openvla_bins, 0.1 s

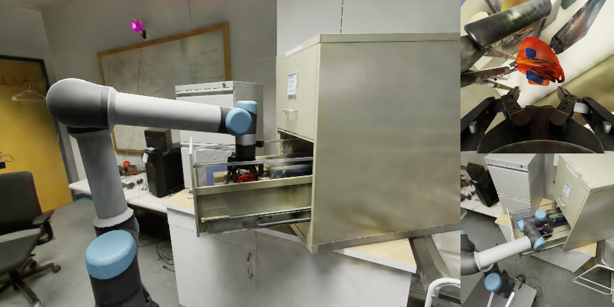R 56 109 865, -1 96 29, 89 14 -43, 76. Camera 592, -5 -97 -24

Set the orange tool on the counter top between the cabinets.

128 129 128 128 128 128 228
